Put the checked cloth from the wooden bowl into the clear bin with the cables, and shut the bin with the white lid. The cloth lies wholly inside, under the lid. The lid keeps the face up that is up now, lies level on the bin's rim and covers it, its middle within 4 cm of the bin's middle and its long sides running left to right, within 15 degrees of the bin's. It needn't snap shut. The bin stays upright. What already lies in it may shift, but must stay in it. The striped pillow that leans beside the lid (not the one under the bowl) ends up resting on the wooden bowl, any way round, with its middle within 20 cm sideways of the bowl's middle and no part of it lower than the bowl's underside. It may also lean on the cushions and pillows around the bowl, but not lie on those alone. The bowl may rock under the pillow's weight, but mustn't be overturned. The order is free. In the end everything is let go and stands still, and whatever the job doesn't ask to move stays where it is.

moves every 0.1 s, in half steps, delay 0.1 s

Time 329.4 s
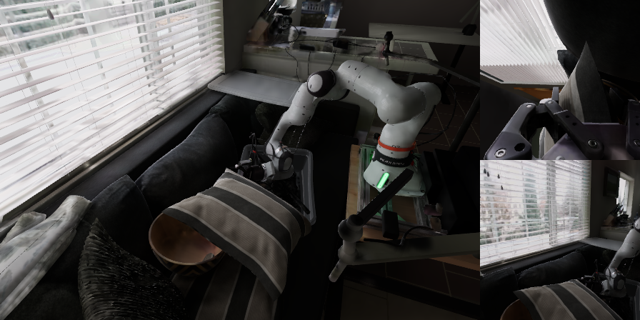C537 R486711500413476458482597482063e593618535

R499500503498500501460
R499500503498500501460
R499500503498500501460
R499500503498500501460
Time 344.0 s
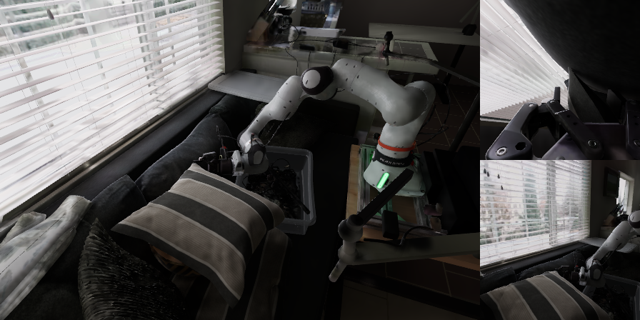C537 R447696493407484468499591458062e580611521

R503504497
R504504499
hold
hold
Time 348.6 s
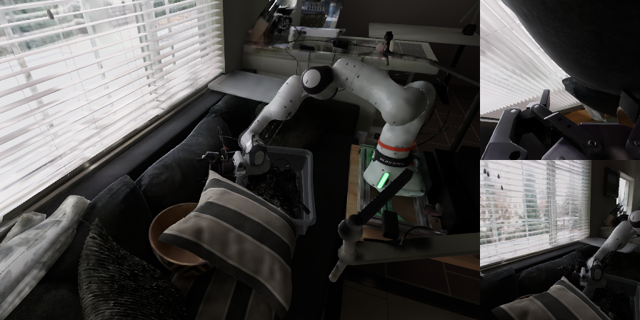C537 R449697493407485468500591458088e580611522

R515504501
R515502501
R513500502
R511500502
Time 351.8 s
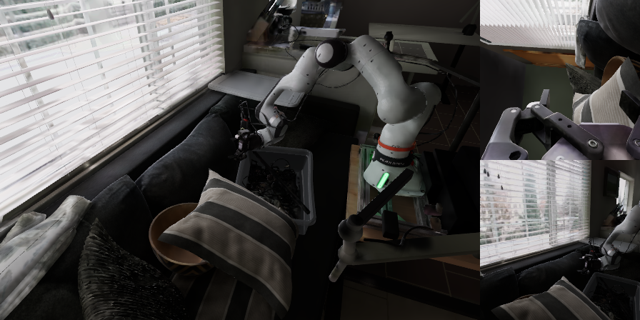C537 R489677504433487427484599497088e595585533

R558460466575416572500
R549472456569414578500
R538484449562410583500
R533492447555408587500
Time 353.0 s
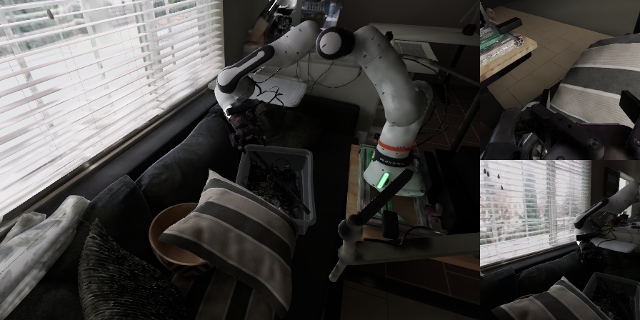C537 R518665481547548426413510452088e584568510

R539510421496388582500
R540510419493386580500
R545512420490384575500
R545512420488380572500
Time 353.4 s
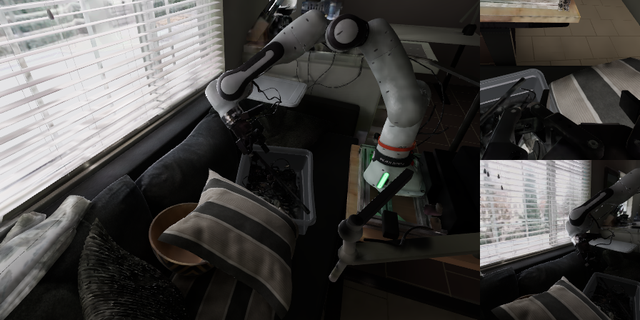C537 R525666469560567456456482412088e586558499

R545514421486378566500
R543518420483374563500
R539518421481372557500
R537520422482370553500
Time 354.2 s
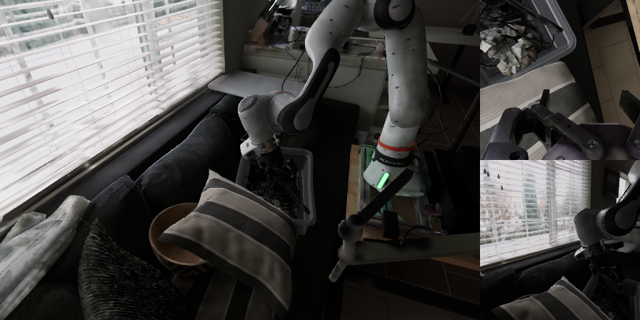C537 R542674447537592511580475445088e602538480

R527532406486364534500
R526536401487362532500
R524540397488362527500
R524542389489362523500
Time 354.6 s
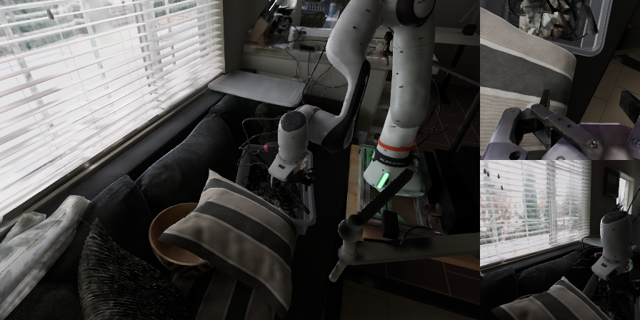C537 R550682438511596524598486511088e608534474

R524550384490362520500
R524560376489362516500
R524586376487380511500
R524608378485398507500
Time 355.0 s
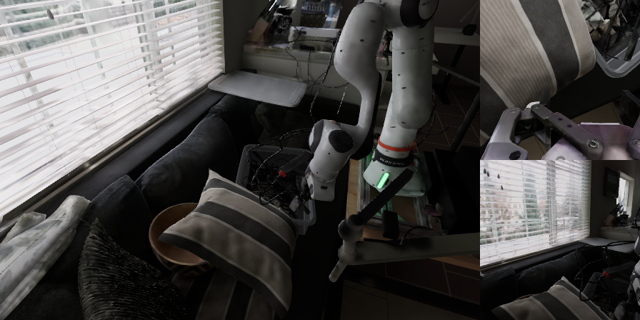C537 R555690428482595525567493574088e606536470

R516626391484432501500
R509638400484460497500
R497644408484482495500e357636476
R489648417486494496500e368646473
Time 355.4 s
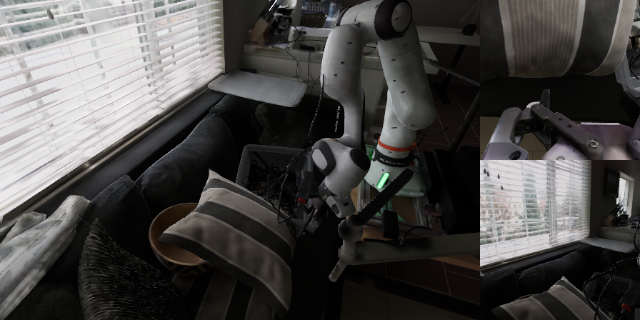C537 R561705422472595516535495594088e591546469

R487642424486500496500
R488634428488504496500
R490606432488506496500
R489580436489506498500
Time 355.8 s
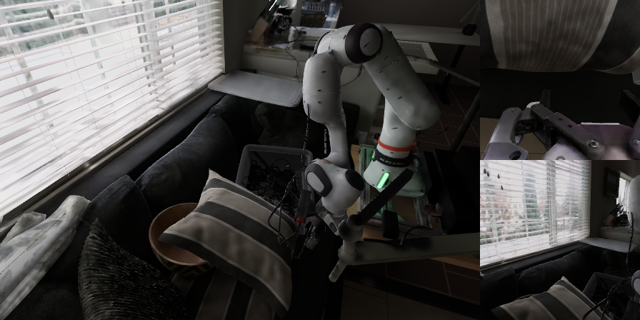C537 R561723419473595514532495595088e578561466

R488550441487504500500
R487528443487504500500
R487516448490504501500
R487510449490504501500
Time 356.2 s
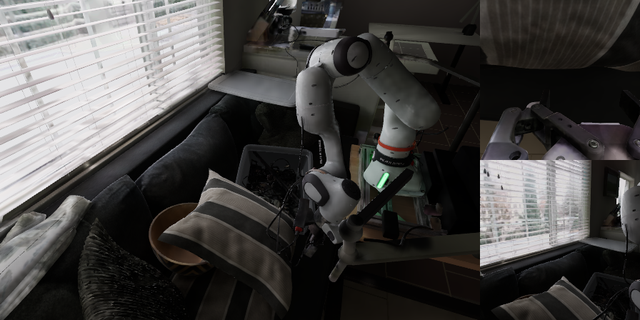C537 R561730417474596513532496595088e573569465

R488508451490504501500
R490508453490504501500
R494508456491504499500
R499508466493502498500
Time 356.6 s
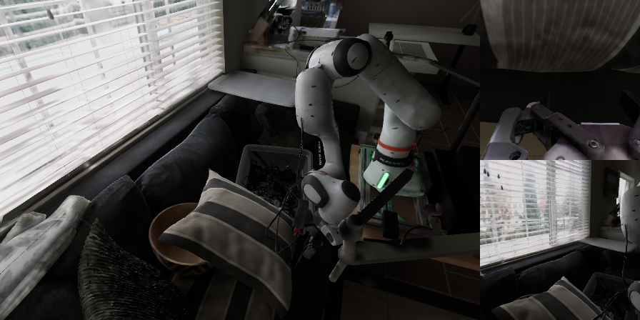C537 R559731415473595512533497594088e572570465

R501506478495502497500
R503502491
hold
R501496504
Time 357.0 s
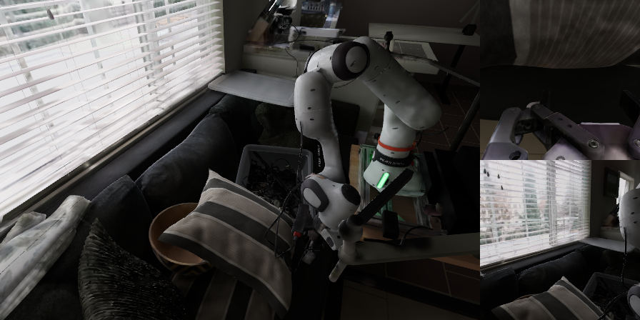C537 R559732411473596510534500594088e571572463

R502496506
R500496506
R500496506
R500496506
R500496506
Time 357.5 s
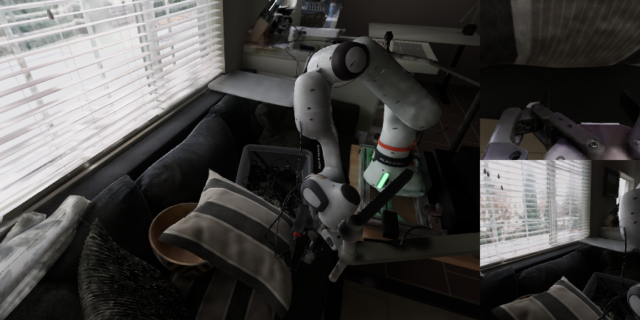C537 R559732410474596510534500594088e571572464

R502496506
R501496504
R503496503
R503496503
R499500503
R493502504501498504500
R483510506503498508500
R473516509503496509500
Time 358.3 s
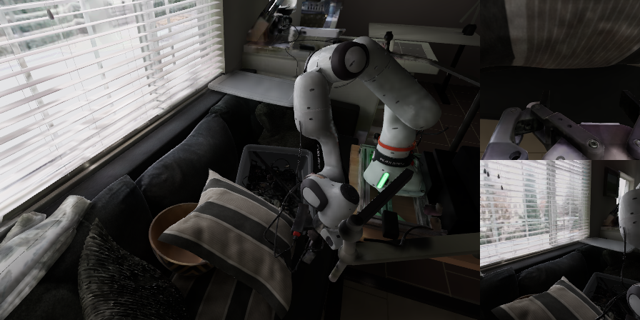C537 R559732411474596510534500594088e571572464

R465518510506498511500
R458520508506500513500
R458512501504500511500
R459506497503500509500
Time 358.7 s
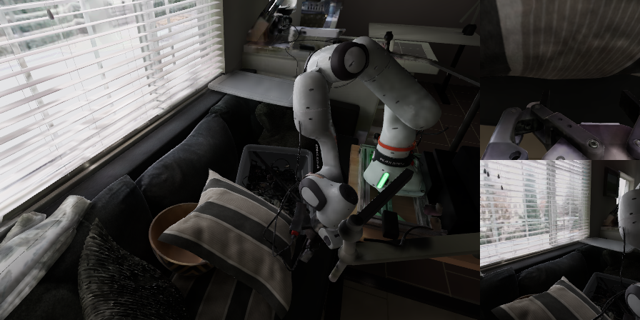C537 R556732413471595511533500594088e571572464

R463500496503502508500
R461496496502502506500
R461490498504502505500
R460486501
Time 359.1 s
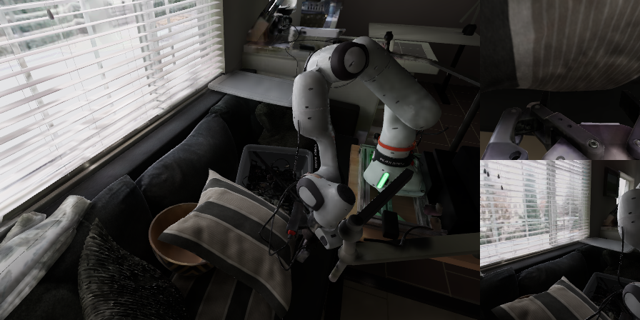C537 R553732412469595511534500594088e571572464

R456480500503504503500
R451476500
R449474498
R449474500501504504500
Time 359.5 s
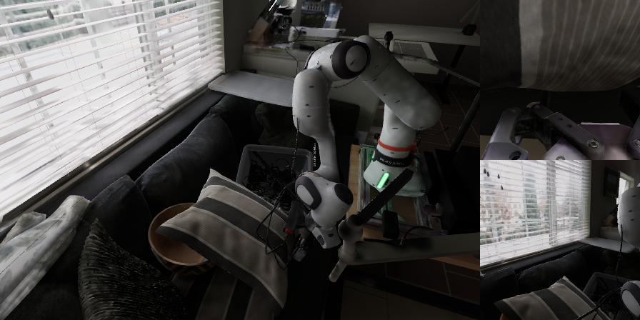C537 R550730412469595512535500594088e572571464

R451474500
R451474500
R451474500503502503500
R451472500
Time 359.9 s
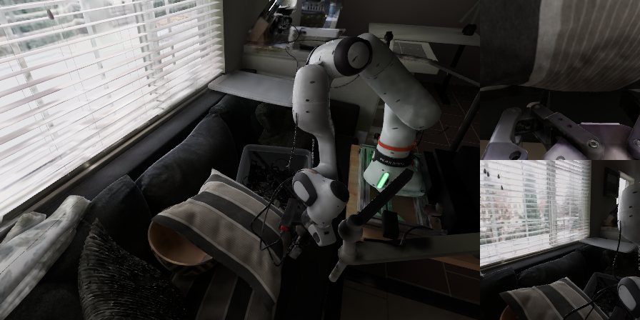C537 R547727413469594512537500593088e573569465

R453472497503502503500
R453474497
R459478497501502502500
R463482498
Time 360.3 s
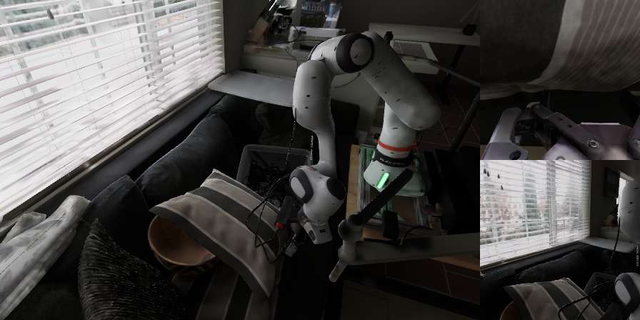C537 R543724413469594513539500592088e574567466

R470488498
R476494498
R478496497
R480498496
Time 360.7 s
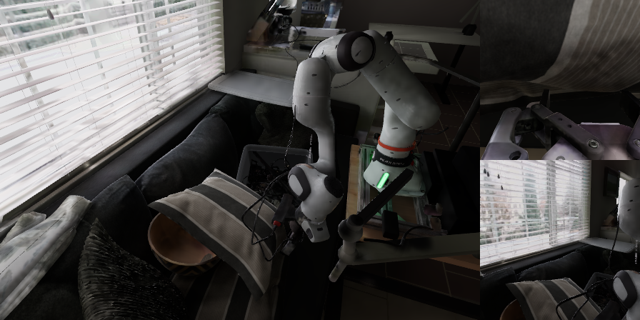C537 R541722413469594513540500592088e575566466

R482498498
R486498496
R489500498
R494502500
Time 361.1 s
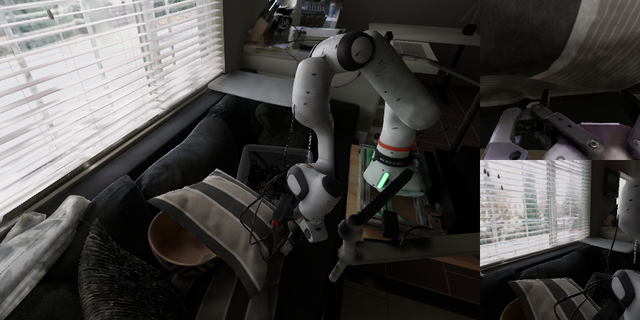C537 R539722412469594513539500592088e575566466

R498504501
R500504500
R501504502
R503504501
R503504501
R503504501
R503504501
R503504501
R503504501
R509506501
R513510502
R522512501
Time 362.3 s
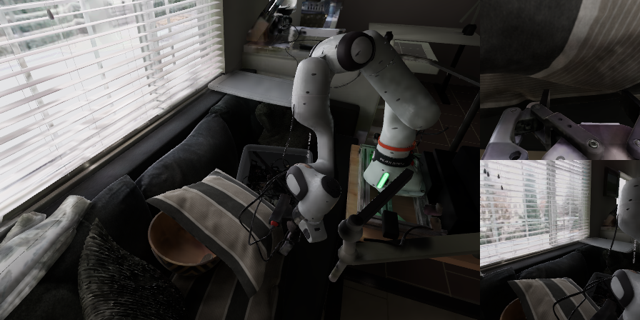C537 R539722412469594513539500592088e574566466

R528512501
R534512499
R537512498
R547506503500504500500
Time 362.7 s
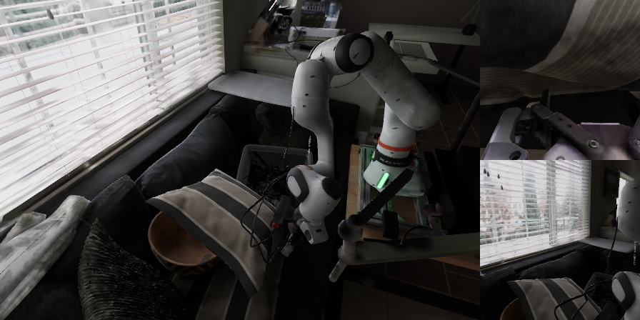C537 R541724412470594514539499592088e574567466

R558502508502506499500
R569482523504514492500
R575466536504520488500
R577448554504528482500
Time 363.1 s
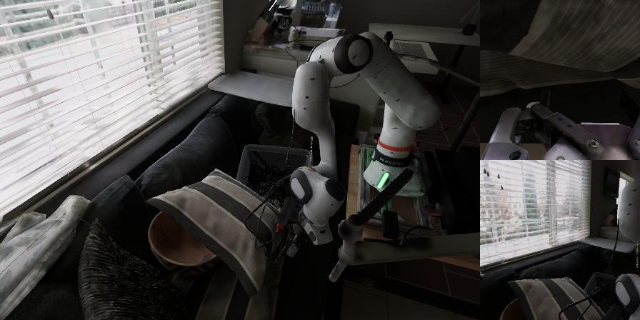C537 R547726413473595515541497591088e574567467

R575434572504534480500
R562428597497544478500
R555428614490554478500
R545434626482564479500
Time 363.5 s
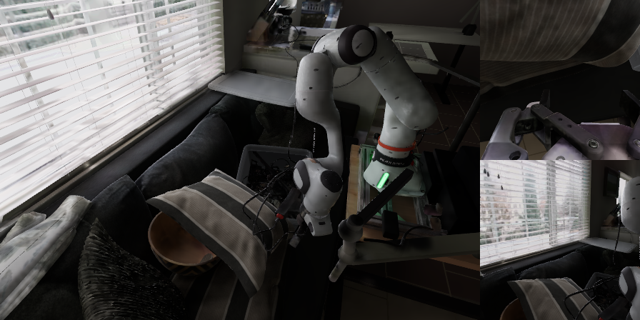C537 R554720422487597519557491581088e577561472

R540438632478570480500
R535444630477574480500
R533448624475574483500
R526458616477576489500
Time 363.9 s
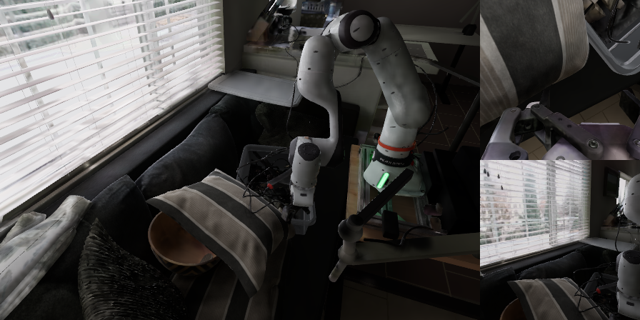C537 R556714442504599510582491557088e585554487

R522466609478576492500
R513482601478576499500
R505494595480578503500
R495508590483578506500
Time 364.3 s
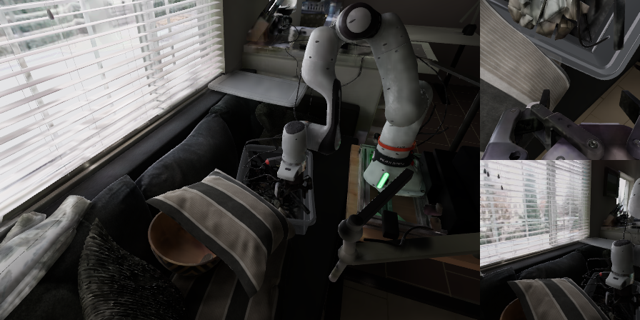C537 R555712460509599496597492522088e593552501

R488518582484582510500
R480528572485584511500
R472536567485584511500
R458548558481580513500
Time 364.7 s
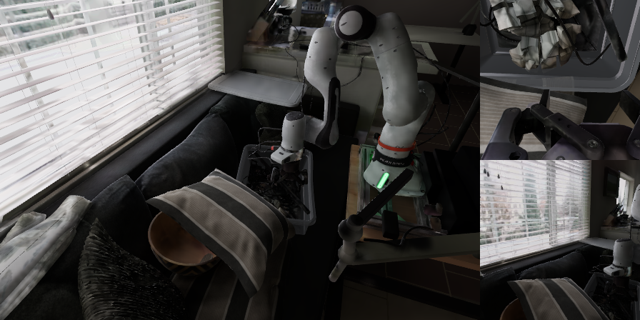C537 R552715477500599486598498482088e595554508

R447554550480578515500e426568481
R438562523475568515500e423586490
R432568500471560514500
R440558480474544511500
